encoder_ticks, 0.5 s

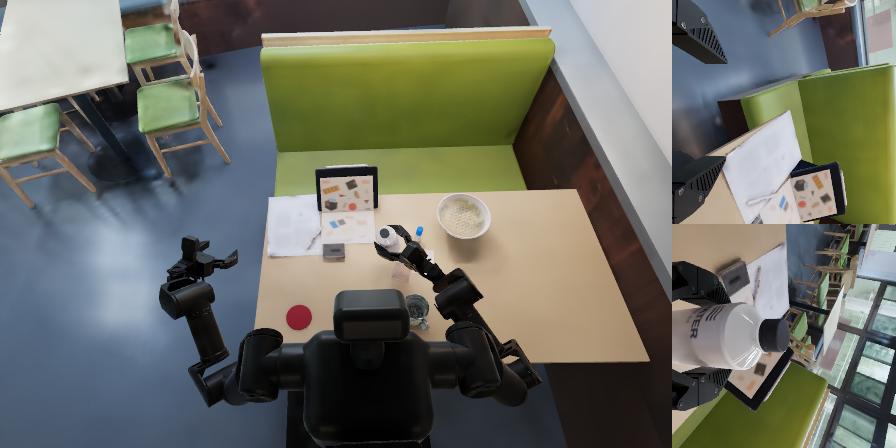R joints 8 -36 11 -132 -7 31 22, 489 -99 171, 73 59 -34, 68 -64 34, 66. L joints -1 26 35 -112 -11 52 -69, 481 464 139, 76 -29 -59, -36 -93 0, 108. Camera -171 49 1343, 52 1 -85, -2 -100 -2
2140,1641,2169,542,1968,2399,2300,66,2040,2349,2447,774,1924,2640,1265,108

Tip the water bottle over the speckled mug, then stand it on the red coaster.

2380,1497,2050,500,2112,2164,2244,26,2040,2349,2447,774,1924,2640,1265,108
